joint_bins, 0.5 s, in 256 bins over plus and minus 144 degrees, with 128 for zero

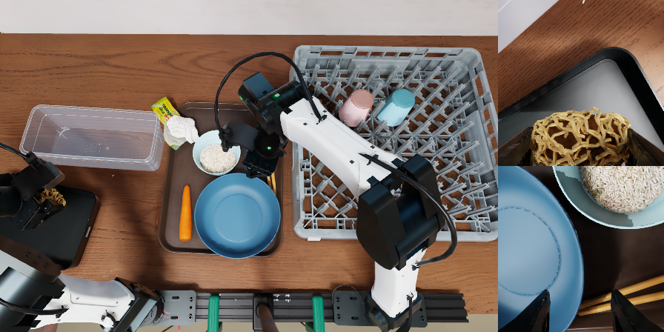R joints 36 120 97 -66 -19 -36, 304 23 97, -17 28 -95, 92 -30 -25, 37. L joints 55 102 73 -64 20 98, 223 473 103, 25 -21 -94, -68 -73 -2, 55. Camera 63 34 792, 33 0 -94, 0 -100 0

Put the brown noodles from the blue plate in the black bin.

128 128 128 128 128 128 96 128 134 121 140 128 129 131
